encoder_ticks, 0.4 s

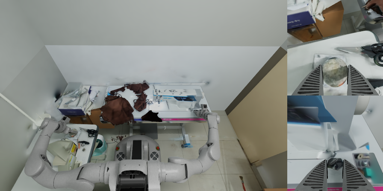R joints -61 -64 -9 -66 43 -50 26, 637 -619 64, 67 -1 -75, -2 -100 0, 44. L joints 111 85 -26 -87 -36 63 -52, 412 598 63, 27 -6 -96, -26 -97 -1, 70. Camera -129 -41 1233, 64 -2 -77, -1 -100 1
1355,1319,1942,1295,2536,1481,2339,44,3308,3014,1752,1058,1638,2768,1458,70

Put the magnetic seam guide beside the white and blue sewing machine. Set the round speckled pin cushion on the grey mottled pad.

1321,1324,1957,1315,2541,1519,2334,0,3168,2955,1833,1060,1619,2871,1543,29
